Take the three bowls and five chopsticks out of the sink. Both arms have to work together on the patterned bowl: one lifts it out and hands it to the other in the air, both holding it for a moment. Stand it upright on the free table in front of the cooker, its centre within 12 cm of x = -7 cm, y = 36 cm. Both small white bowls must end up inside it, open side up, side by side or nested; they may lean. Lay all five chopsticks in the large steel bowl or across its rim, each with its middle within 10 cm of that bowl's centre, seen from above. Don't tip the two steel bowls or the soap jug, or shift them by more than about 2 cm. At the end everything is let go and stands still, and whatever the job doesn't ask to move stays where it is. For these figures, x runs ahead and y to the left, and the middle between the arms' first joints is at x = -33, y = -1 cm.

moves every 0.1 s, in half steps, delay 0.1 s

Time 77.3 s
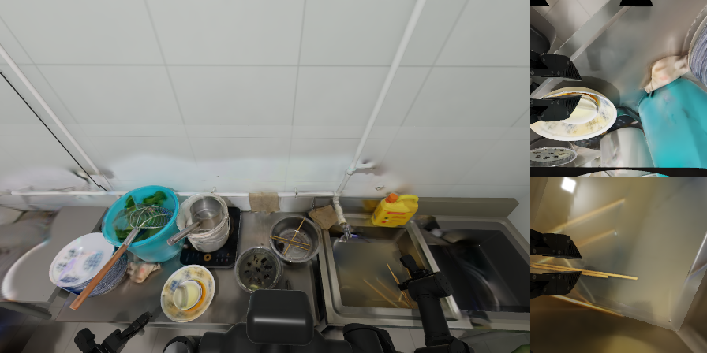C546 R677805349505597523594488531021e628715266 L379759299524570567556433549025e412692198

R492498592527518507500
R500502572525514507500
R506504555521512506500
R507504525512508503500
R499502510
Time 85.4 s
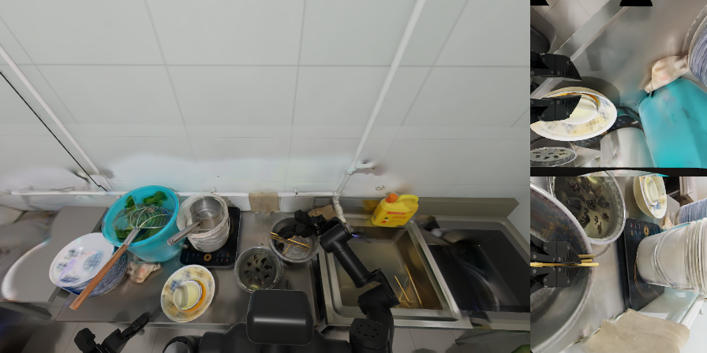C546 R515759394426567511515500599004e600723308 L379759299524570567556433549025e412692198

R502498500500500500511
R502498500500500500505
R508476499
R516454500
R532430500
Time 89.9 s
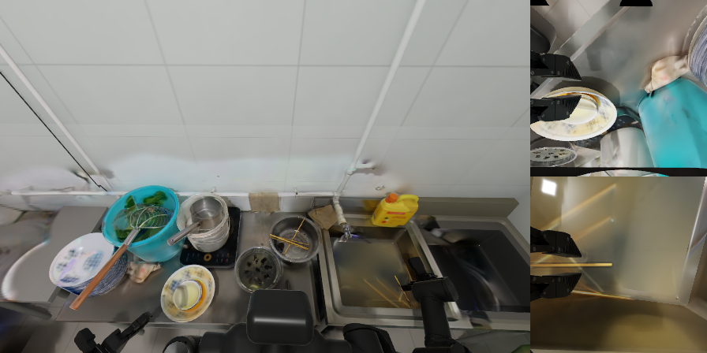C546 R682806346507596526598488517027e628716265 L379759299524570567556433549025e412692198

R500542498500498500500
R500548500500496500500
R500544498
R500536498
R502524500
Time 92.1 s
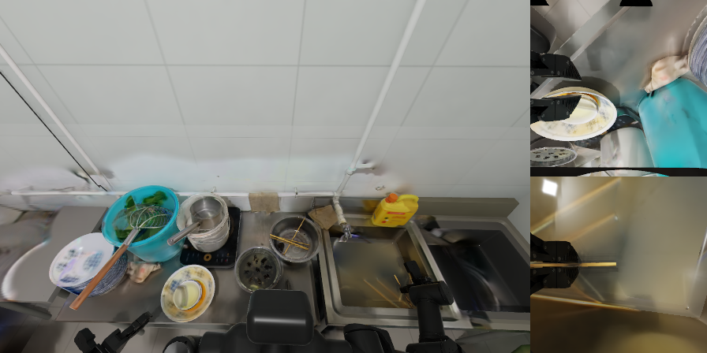C546 R681811345504596526598490520005e627717266 L379759299524570567556433549025e412692198

R463426506498486500496
R434446529498478502496
R403450553497466506496
R394444562497462506496
R386440562499460508496
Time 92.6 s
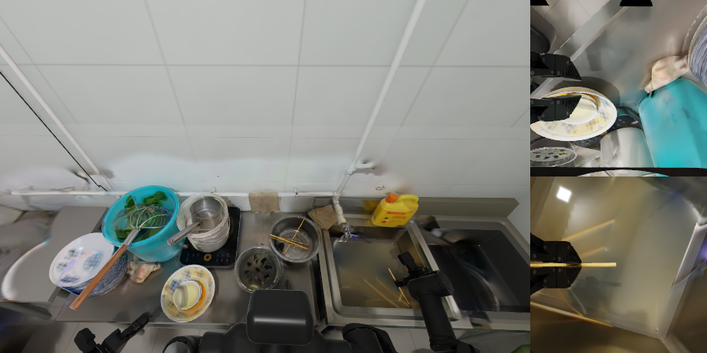C546 R663797351495597522591495540005e631710262 L379759299524570567556433549025e412692198

R385436559501460508496
R385434551503462506496
R382430545505464507496
R380428533507466509496
R380426525507468509496
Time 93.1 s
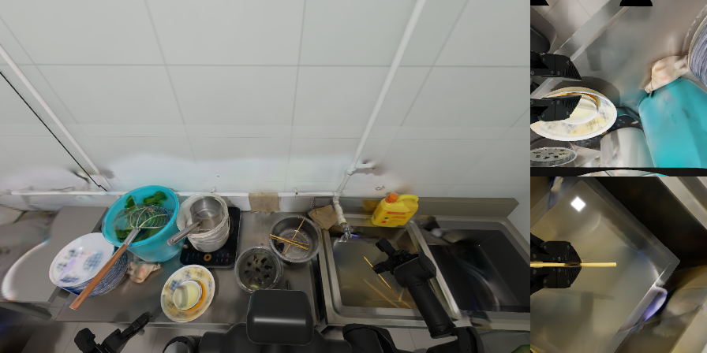C546 R632782362480596520574502567005e634704266 L379759299524570567556433549025e412692198

R381426517507470509496
R380424512509470509496
R380422512511470509496
R380422512511470509496
R380424512511470509496
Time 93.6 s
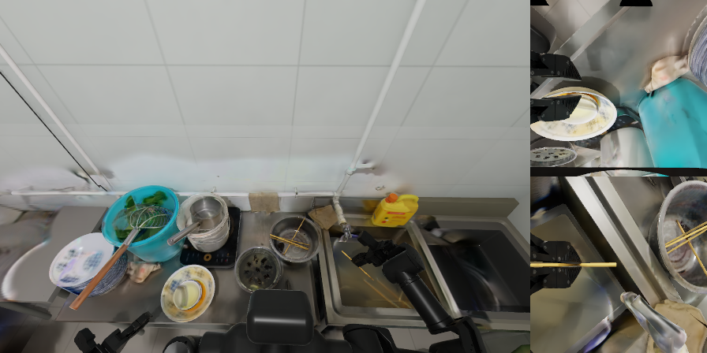C546 R601765363466592518554503584005e634701269 L379759299524570567556433549025e412692198

R380424512509470509496
R378424512509470509496
R378420514511470507496
R372430524513472510496
R371436536515476510496
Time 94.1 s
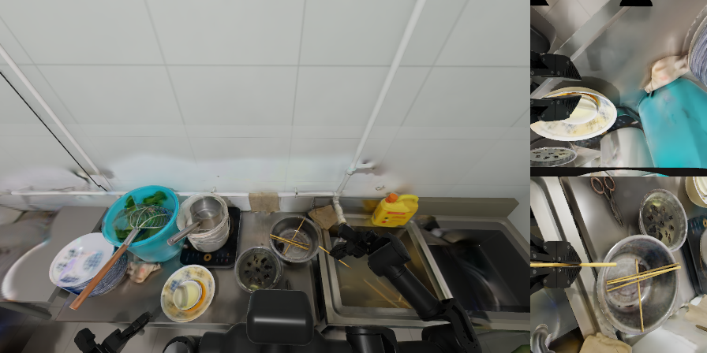C546 R570749366454588514531501595005e631703281 L379759299524570567556433549025e412692198

R371454552513480512496
R372464566513482510496
R378484579513488510496
R385494588513492510496
R400504585511496509496
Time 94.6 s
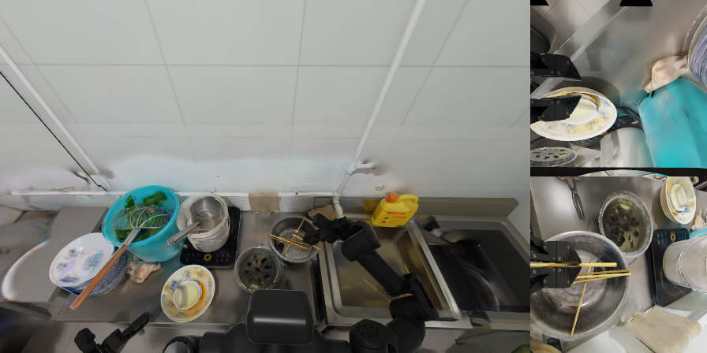C546 R540744382445582516519494598005e617711301 L379759299524570567556433549025e412692198

R407508578511496509496
R435534559507496505496
R457560541504498502496
R483574524
R495576509
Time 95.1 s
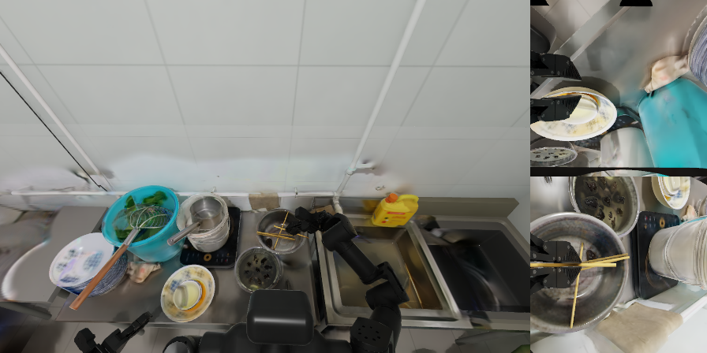C546 R525752395441578520517489598005e605717310 L379759299524570567556433549025e412692198

R501568506
R501562508
R502536504
R502516500
R504510498
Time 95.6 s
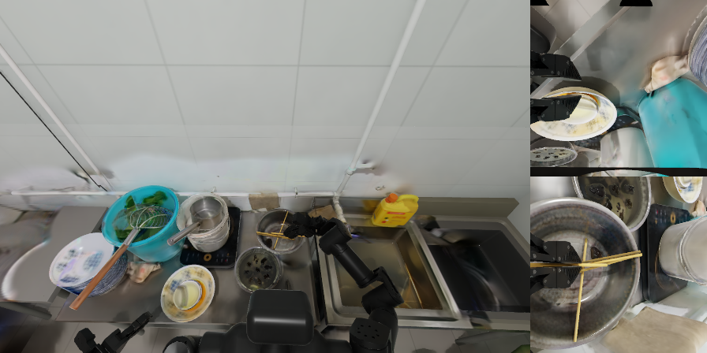C546 R524763397440578520517488598005e602721308 L379759299524570567556433549025e412692198

R504510498
R504510498
R504510498
R504510498
R504510498
R504508498498500500514
R504506496498500500512
R504502496500502500510
R506490501
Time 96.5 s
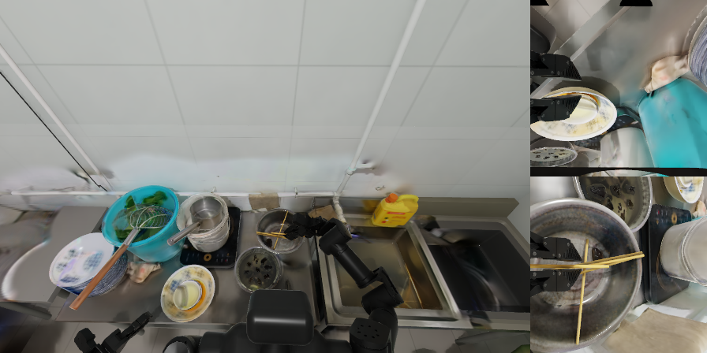C546 R524765397441578519517489598014e603721308 L379759299524570567556433549025e412692198

R512466501502500498508
R518444502502500498507
R521428494505492494512
R524430481507486491509
R523464460512474483510
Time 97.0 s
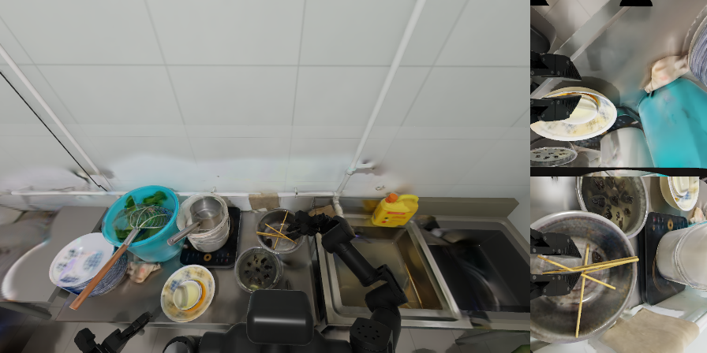C546 R527756394442580517513489599025e606718308 L379759299524570567556433549025e412692198

R518500444515464478506
R519518426516454470509
R521514418518450466506
R518508432517456472507
R514508445513466477500
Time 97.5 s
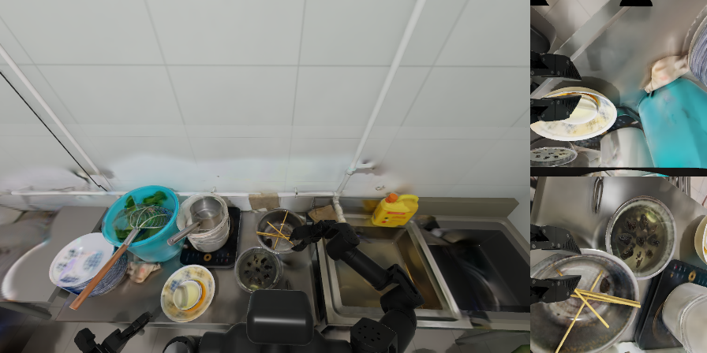C546 R531756375458591509470477593037e615711305 L379759299524570567556433549025e412692198

R509502473508482487500
R503496492502494496500
R504494504
R504496504
R504496504
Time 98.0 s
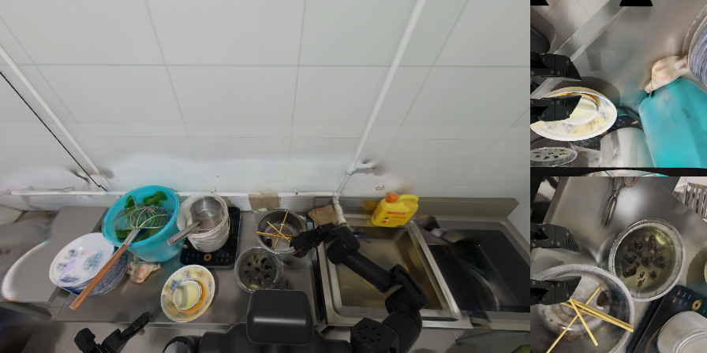C546 R532757371463593507461477589039e617709304 L379759299524570567556433549025e412692198

R502494502
R502496502
R502496502
hold
hold
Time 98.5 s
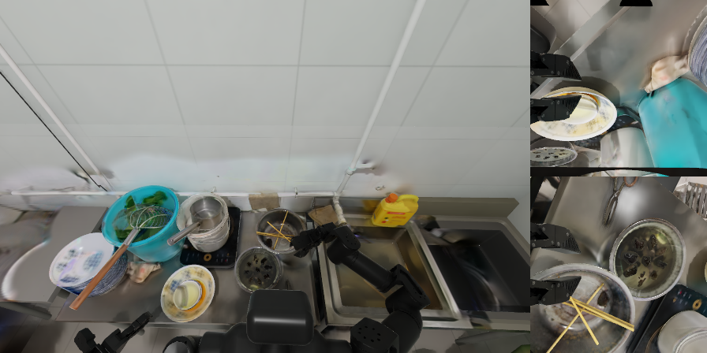C546 R533757372463592508461477589039e617709304 L379759299524570567556433549025e412692198

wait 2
R493518507502500500500
R488538513
R489554511
R491554507
R496534504500498500481
R496514498500498500481
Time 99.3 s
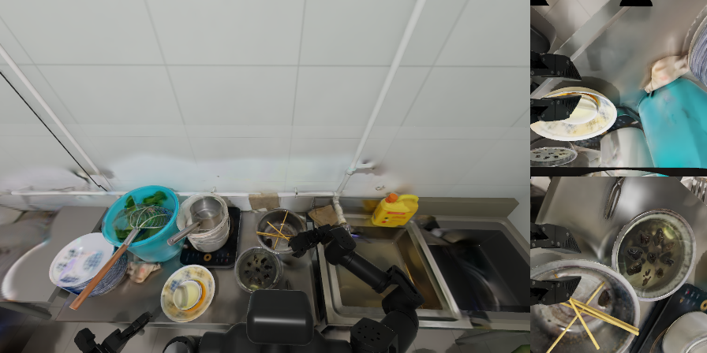C546 R531765375463592509461475589036e615712304 L379759299524570567556433549025e412692198

R500504500500500500465
R500504500500502500474
R500504498500500500485
R498504496498500500486
R498504496498500500486
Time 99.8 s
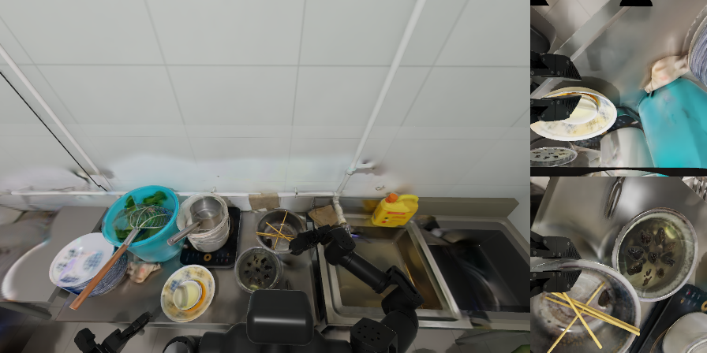C546 R531765375462592510461475589015e616712303 L379759299524570567556433549025e412692198

R498504496
R500504496
R500502498
R500502498
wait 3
R513502489
R526502481
R539502476
R541502476
R543502479
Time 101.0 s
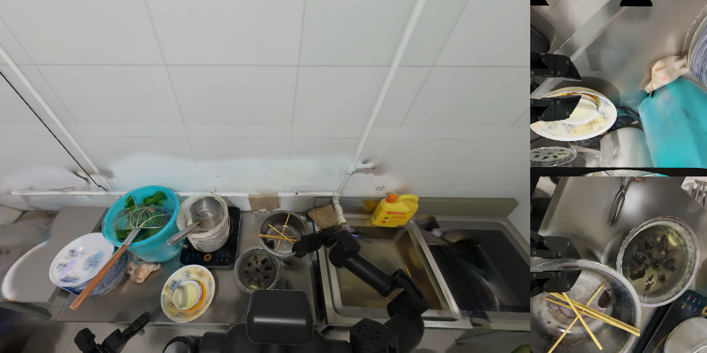C546 R536765371462592509460475588015e619710299 L379759299524570567556433549025e412692198

R543500479
R529500489
R525500491
R525500489
R527500489
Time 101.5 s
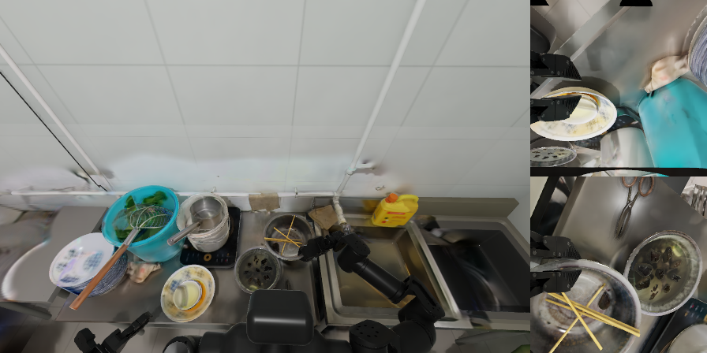C546 R543765367462592509461476589015e625707293 L379759299524570567556433549025e412692198

R519500494
R517500496
R517500496
R517500494
R517500494
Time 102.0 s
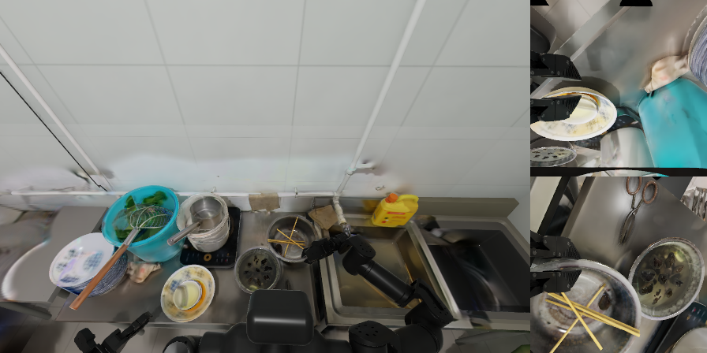C546 R547766365462592509461475589015e627705290 L379759299524570567556433549025e412692198

R517500494
R514500498
R510500499
R506500501
R506500503
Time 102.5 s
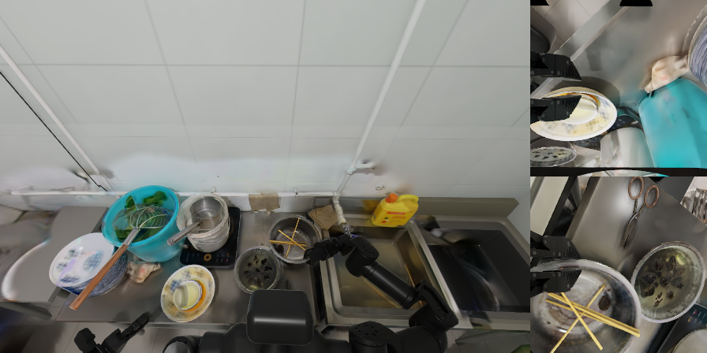C546 R548766364462592509461475589015e629704289 L379759299524570567556433549025e412692198

R504500502
R504500502
R504500502
R504500502
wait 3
R502498500500500500524
R502498500500500500524
R500494500502500500521
R496492500502500500508
R496474496
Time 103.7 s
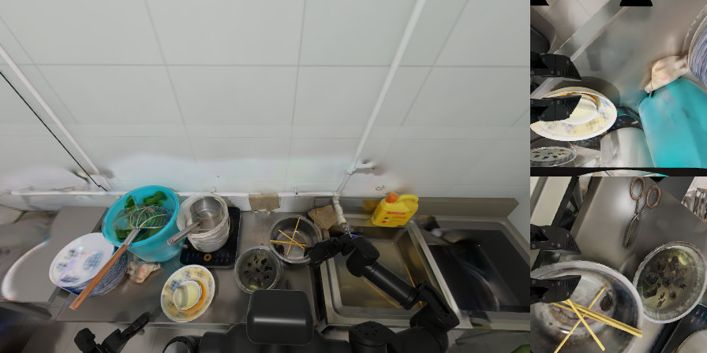C546 R550766364463593509462476589037e629702288 L379759299524570567556433549025e412692198

R497460494
R501438490
R506424487
R514424480
R522432470
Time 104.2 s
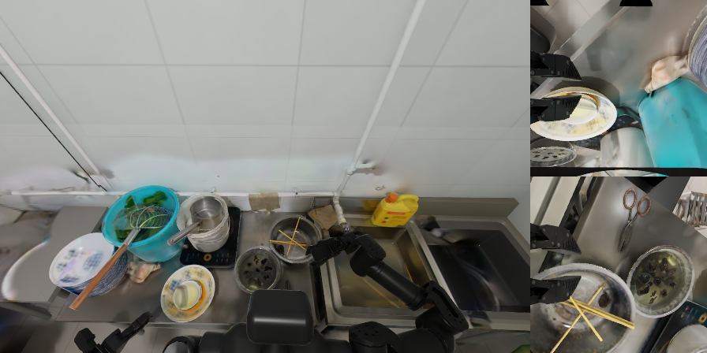C546 R551754360463592508462477589037e632698286 L379759299524570567556433549025e412692198

R524450468
R521464472
R510480485
R500490496
R494496497
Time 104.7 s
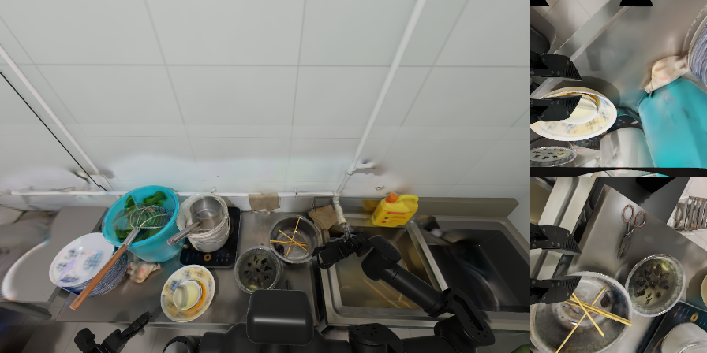C546 R556745354463593509462476589037e636688279 L379759299524570567556433549025e412692198

R494496499
R496496500
R496496500
R496496500
hold
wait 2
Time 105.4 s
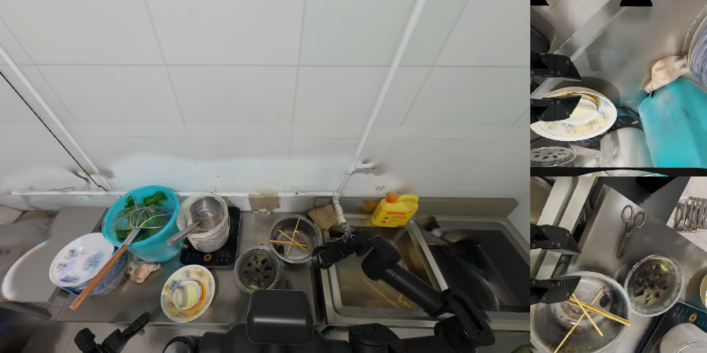C546 R556745354463592509461476589037e636688279 L379759299524570567556433549025e412692198

hold
hold
hold
hold
hold
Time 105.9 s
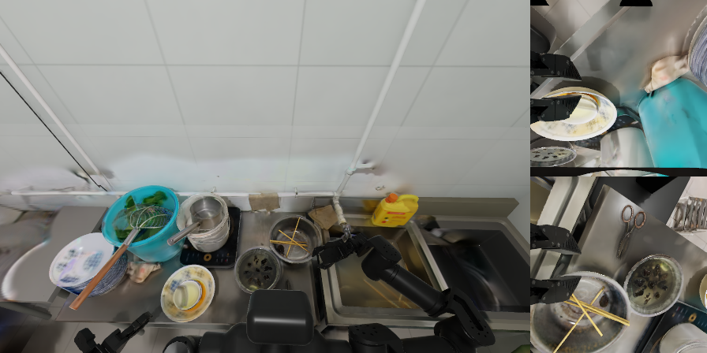C546 R556745354463592509461475589037e636688279 L379759299524570567556433549025e412692198

hold
hold
hold
hold
hold
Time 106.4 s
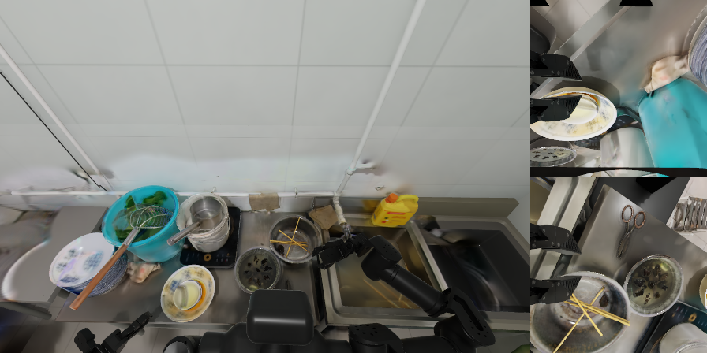C546 R556745354463592509461475589037e636688279 L379759299524570567556433549025e412692198

done
